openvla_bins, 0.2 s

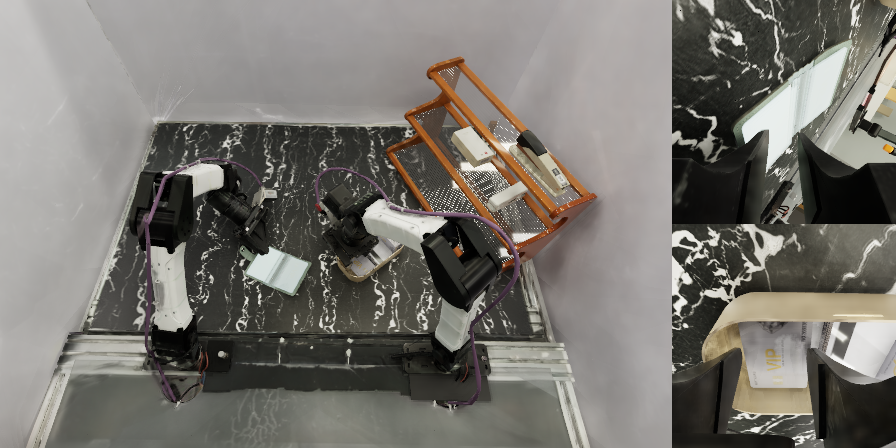R 50 87 991, -12 35 93, 78 -55 31, 53. L -194 65 1010, 70 61 37, 58 -20 -79, 22. Camera 931, 1 -51 -86

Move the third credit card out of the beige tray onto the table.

129 125 123 128 128 128 137 128 128 128 128 128 128 60
